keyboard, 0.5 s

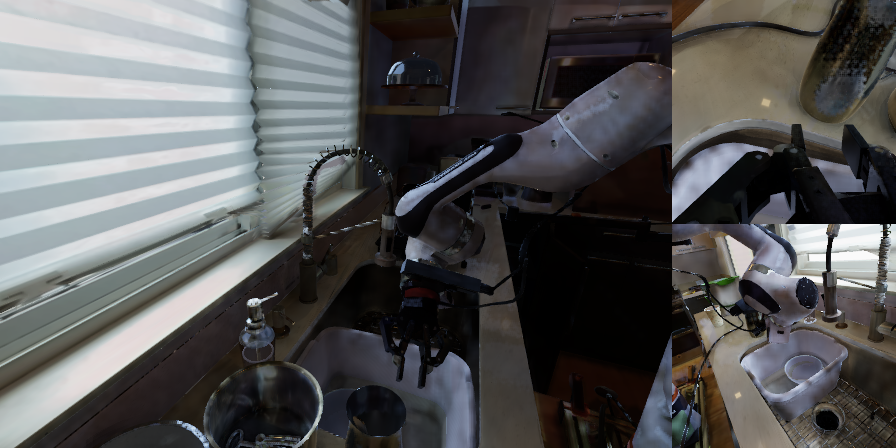R 134 435 433, -25 50 -83, -96 -20 17, 34. Camera 529, 0 34 94, 100 -1 0

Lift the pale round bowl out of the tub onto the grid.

> d15 f54 w32 i13 q4 l1 x1
